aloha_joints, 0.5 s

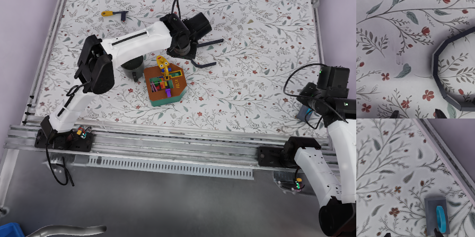R joints 0 41 34 -52 16 26, 195 -445 129, 51 -28 -81, -51 -86 -2, 39. L joints -52 142 129 -62 -16 -45, 367 -3 70, 39 -4 -92, -10 -100 0, 32. Camera -154 -21 854, 31 2 -95, 8 -100 1
[-0.910, 2.471, 2.260, -1.083, -0.279, -0.787, 0.34, 0.001, 0.707, 0.599, -0.903, 0.287, 0.460, 0.41]

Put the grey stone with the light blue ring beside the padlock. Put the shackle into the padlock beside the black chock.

[-0.933, 2.529, 2.318, -1.016, -0.333, -0.756, 0.35, -0.266, 0.578, 0.526, -0.931, 0.117, 0.180, 0.42]
